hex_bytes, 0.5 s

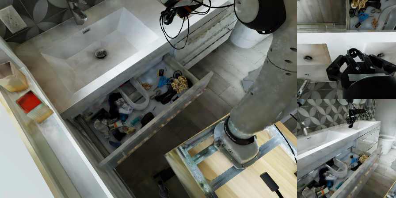R 107 721 831, -13 98 15, -76 0 -65, 39. Camera 789, 0 89 45, 100 0 0

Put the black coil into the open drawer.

A679C37EA7FD808801FD7
